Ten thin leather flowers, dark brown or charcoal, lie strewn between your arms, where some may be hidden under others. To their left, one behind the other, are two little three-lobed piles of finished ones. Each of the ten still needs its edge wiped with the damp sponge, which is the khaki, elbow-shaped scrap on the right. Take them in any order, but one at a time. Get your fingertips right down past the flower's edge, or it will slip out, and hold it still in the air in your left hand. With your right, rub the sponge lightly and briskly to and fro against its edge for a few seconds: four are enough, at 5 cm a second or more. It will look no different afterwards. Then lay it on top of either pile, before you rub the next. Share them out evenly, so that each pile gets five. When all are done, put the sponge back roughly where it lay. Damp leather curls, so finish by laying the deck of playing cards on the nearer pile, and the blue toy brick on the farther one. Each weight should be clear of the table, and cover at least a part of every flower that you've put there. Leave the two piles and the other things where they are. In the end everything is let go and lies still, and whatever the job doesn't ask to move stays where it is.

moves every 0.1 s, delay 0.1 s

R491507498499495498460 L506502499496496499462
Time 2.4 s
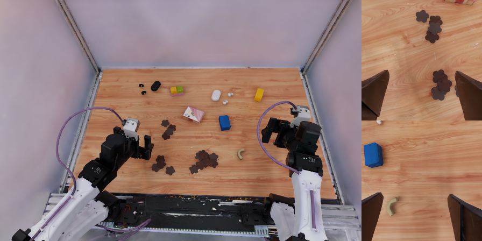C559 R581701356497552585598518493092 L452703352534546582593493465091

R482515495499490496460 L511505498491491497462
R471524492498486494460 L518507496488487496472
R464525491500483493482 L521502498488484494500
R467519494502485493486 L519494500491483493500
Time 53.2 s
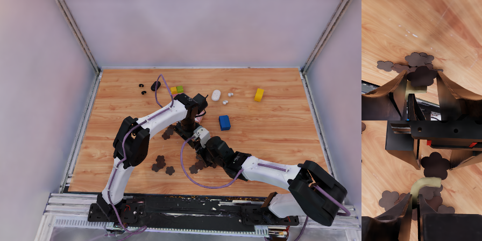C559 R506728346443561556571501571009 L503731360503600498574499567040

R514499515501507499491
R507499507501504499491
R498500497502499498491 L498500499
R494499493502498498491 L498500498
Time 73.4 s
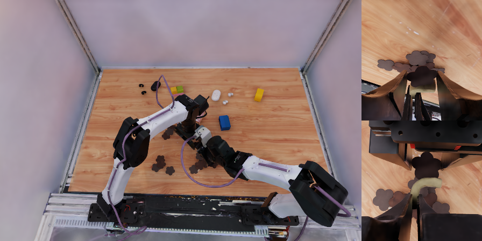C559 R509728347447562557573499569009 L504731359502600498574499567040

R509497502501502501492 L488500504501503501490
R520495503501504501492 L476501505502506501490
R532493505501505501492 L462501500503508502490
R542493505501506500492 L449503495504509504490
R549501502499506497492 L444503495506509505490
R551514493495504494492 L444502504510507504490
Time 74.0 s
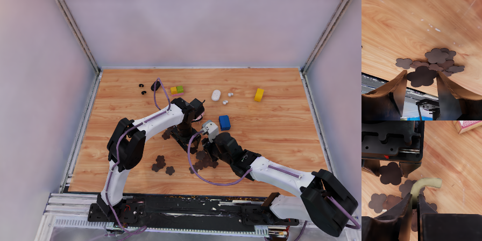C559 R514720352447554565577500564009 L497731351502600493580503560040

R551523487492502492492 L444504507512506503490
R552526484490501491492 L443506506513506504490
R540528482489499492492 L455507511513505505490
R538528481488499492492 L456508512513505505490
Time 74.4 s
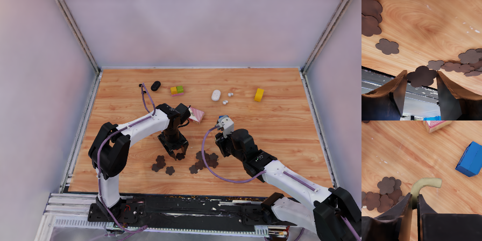C559 R527716355452551571582498557009 L484730345502600494585501553040

R537529480488498493492 L455511511513505506490
R540529479487499493492 L448514506512505507490
R536528480488499494492 L452511508512503507490
R529529478488498494492 L461514514512504507490
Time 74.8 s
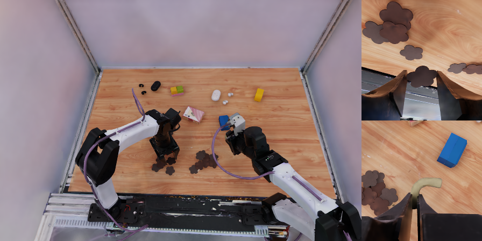C559 R539715357456551574585496553009 L474731340502600497588500547040

R523530477487498495492 L469518517512503507490
R521530477487498495492 L472522517511503507490
R519529478487498496492 L473522516511502507490
R517529479487498497492 L475518518511501507490
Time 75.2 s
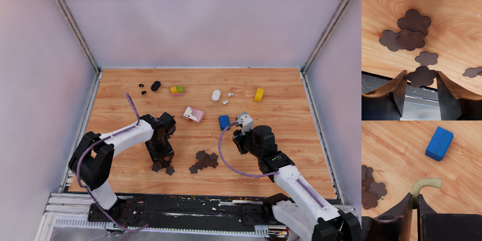C559 R545715356458552574585495552009 L470735339501600499591500542040

R514528479488498497492 L476515520511500506490
R509527479488498498492 L478512520511499506490
R505526479488497498492 L479513520510498506490
R503526479488497498492 L480513519510498507490
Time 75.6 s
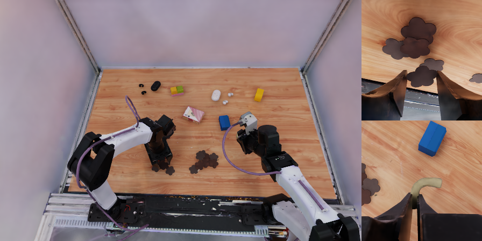C559 R548715356459553574586495551009 L469737339501600500592499539040

R503527479488497498492 L481512519509497507490
R503526480489498498492 L480512518509497507490
R503526481489498498492 L480513517508497507490
R503524482489499498492 L480512517508497507490
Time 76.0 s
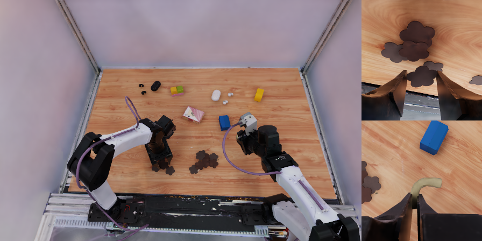C559 R548717355458555572585496553009 L469738339502600502592498539040

R502519485491499499492 L480511517507497507490
R502512490494499499492 L480510517507496507490
R501507495497500500492 L480510516507496507490
R500503498 L480510516507496507490
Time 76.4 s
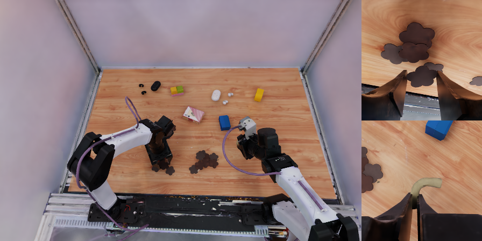C559 R549721351458561568584499553009 L469738339502600502592497538040

L480510516507496507490
R499498502 L482509515507497507490
R500498502 L486506512506498506490
R500498502 L492503508504500505490
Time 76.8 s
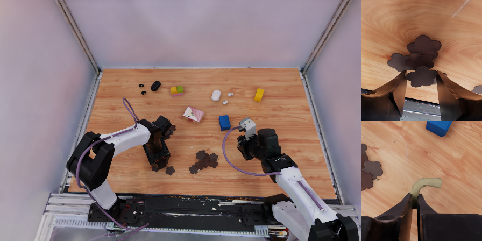C559 R549722351458562567584499554009 L466740342499600506591499541040

R500498502 L495502505503500503490
R500498502 L497501502
R500498502
R500498502
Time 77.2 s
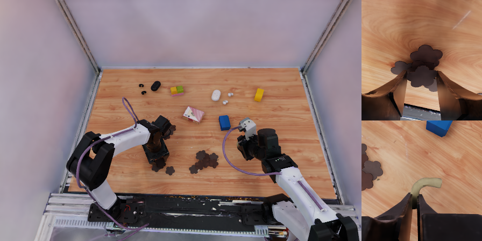C559 R549722351458562567584499554009 L464741344496599510591500541040

R500498502 L500500498
R500498502 L500500498
R500498502 L500500498
R500498502 L500500498
R500498502 L500500498
R501499502
R500499501
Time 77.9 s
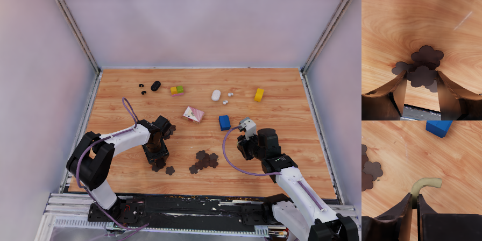C559 R549722351458561567585499553009 L464741344495599510591500541040

hold
hold
hold
L501500499499500500515
L501500500499500500515
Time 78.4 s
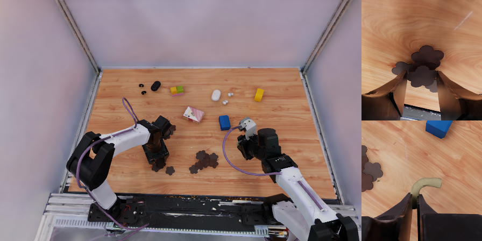C559 R549722351458561567585499553009 L464741344495599510591500541040

L501500500500500500513
hold
hold
hold
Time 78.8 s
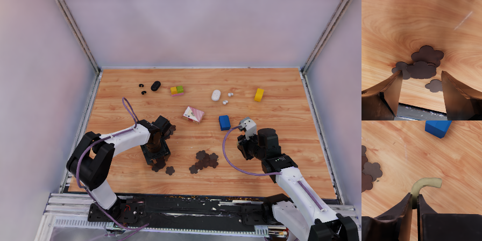C559 R549722351459561568585499553009 L464741344495599510591500541053

hold
L501489501
L502477501500499500500
L518469504499495498500
L534462508499491496500
L546468509499488496500
L550481504497487497500
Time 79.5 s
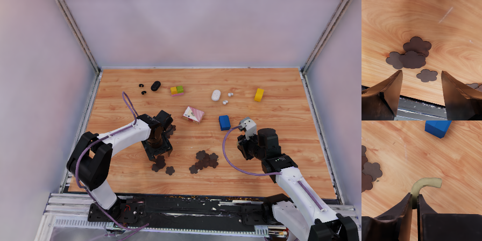C559 R549722351459561568585499553009 L469733347498599511589497545053

L543496498494488499500
L541501498494487500500
L543499501495487499500
L544497504497488498500
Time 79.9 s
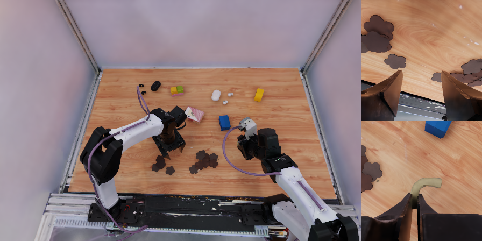C559 R549722351459561568585499553009 L482731349499600508585497553053

L546498503497488497500
L543499502497488498500
L541500502497488498500
L530500500497491499500
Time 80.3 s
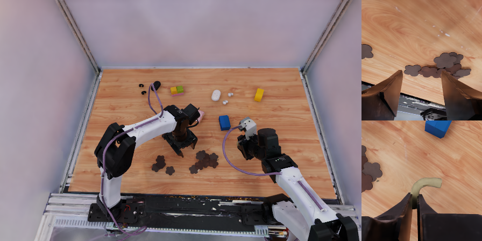C559 R549722351459561568585499553009 L497731352502600507578494562053

L524504499497491499500
L519506498497491500500
L520508498497491499500
L520508498497492499500
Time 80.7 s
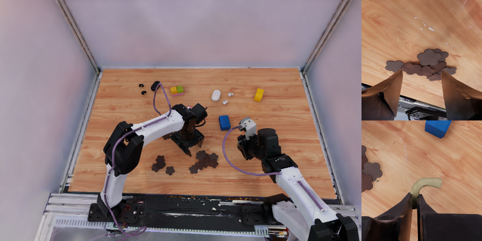C559 R549722351459561568585499553009 L503733353502600505573495568053

L516505497498494499500
L512504499499496499500
L509505498
L508507498
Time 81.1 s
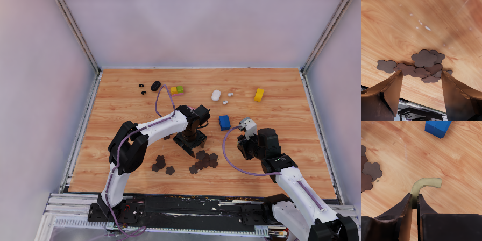C559 R549722351459561568585499553009 L505735352502600503570496571053

L508510498
L507513497
L506512496
L504511495
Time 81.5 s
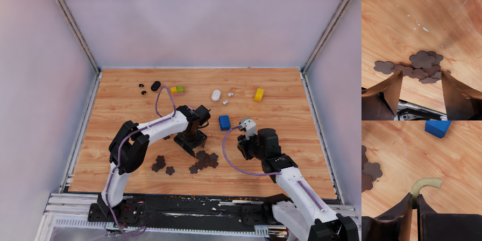C559 R549722351459561568585499553009 L505736353503600504569495572053

L504509495
L503508494
L503507494
L503507494
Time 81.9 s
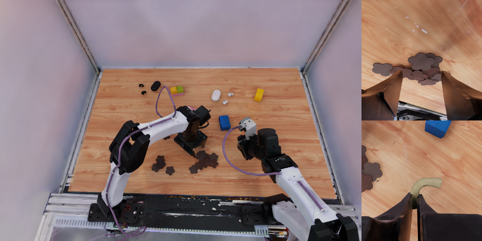C559 R549722351459561568585499553009 L505737353503600504569495572053

L503506495
L502505496
L500502498
hold
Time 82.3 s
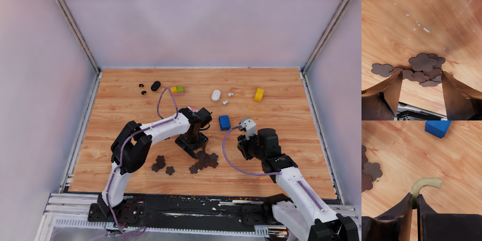C559 R549722351459561568585499553009 L506739351502600503570496572053

hold
L500498501
L500498501
L500498501
L500498501
L500498501
hold
L500498501
L500498501
L501499501
L501499501
L501499501
L500499501
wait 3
L501503500501500499500
L502506500
L502507500
L501508499
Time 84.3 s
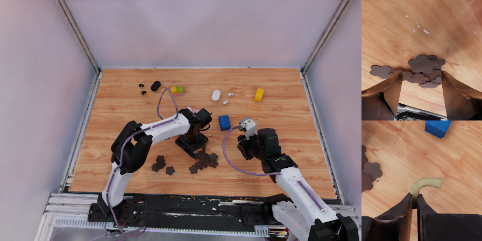C559 R549722351459561568585499553009 L506739352503600503569496572053

L500509499
L499511498
L499511497
L499511498
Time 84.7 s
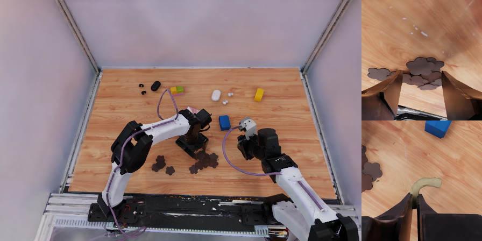C559 R549722351459561568585499553009 L507740352504600504569494572053

L499511498
L499511497
L498512497
L498512497
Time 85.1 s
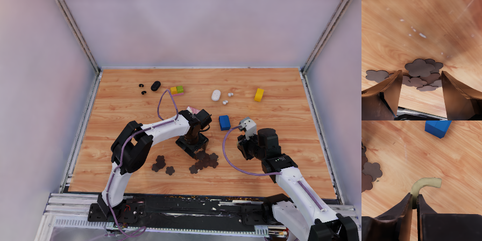C559 R549722351459561568585499553009 L507741352505600505569493572053

L498512496
L498511496
L497511496
L497511496
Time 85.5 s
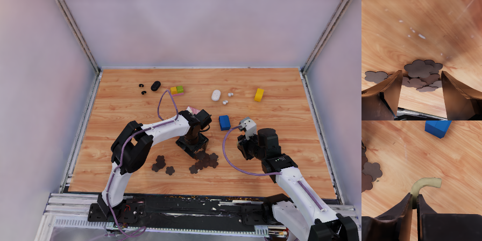C559 R549722351459561568585499553008 L507741352505600505569493572053

L497511496
L497510496
L498506497
L500502499
L500502499
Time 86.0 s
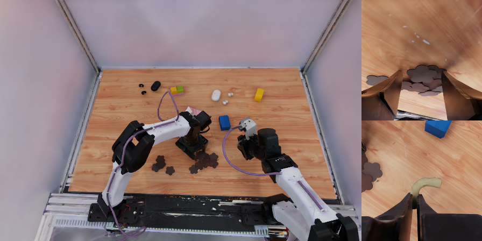C559 R549722351459561568585499553008 L507743352504600504569495572053

L500502499500501500474
L500502499500501500474
L500502499500501500481
L500502499500501500489
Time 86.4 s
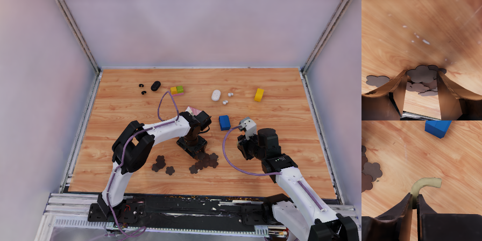C559 R549722351459561568585499553008 L507743352504600504569495572040

L500502499500500500489
L500502499500500500489
R489502497500498500492 L500490499
R478504495500496500492 L500478499
R465506492500495500492 L500471499
R458508491500496500492 L501465500
R463509494500498500492 L502464501501501499490
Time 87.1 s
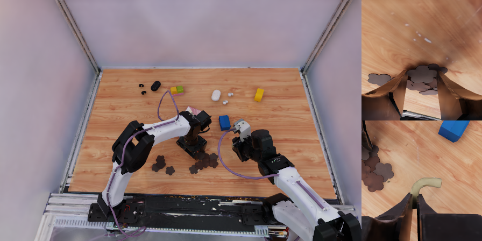C559 R539722348453561564580499560008 L506742351503600503569496572040

R464510495501500500492 L497462510500501499490
R465510497502502501492 L492460518499502499490
R463509497502502501492 L489459523498502499490
R462508499502501501492 L484469525496503500490
